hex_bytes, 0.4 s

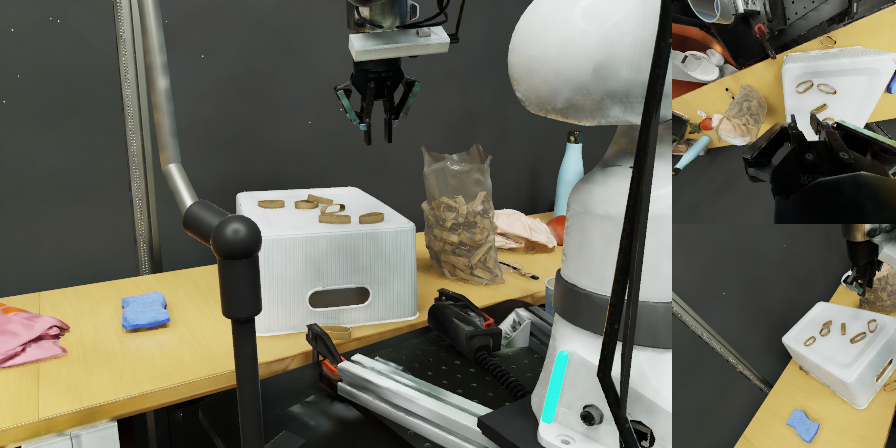R 69 74 878, 5 96 26, -98 10 -20, 31. Camera 372, 0 25 97, 100 0 0

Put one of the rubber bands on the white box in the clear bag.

730A2FA108069A0D8CA62
